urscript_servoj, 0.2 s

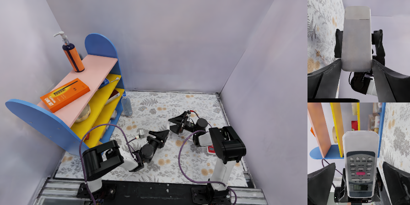R joints 8 113 39 75 -56 92, 358 -89 137, 43 90 -1, -3 0 -100, 83. L joints -61 108 35 70 -35 -92, 289 -64 137, 91 -42 -4, 4 -2 100, 54. Camera -75 8 859, 64 1 -77, 4 -100 1
servoj([0.1419, 1.9801, 0.6743, 1.3054, -0.9833, 1.6001]) # right
rq_move(2) # right
servoj([-1.0594, 1.8800, 0.6070, 1.2209, -0.6113, -1.6118]) # left
rq_move(92) # left

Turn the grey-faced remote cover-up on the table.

servoj([0.1332, 1.9728, 0.6670, 1.3068, -0.9957, 1.5998]) # right
rq_move(0) # right
servoj([-1.0596, 1.8778, 0.6067, 1.2349, -0.6118, -1.6026]) # left
rq_move(134) # left
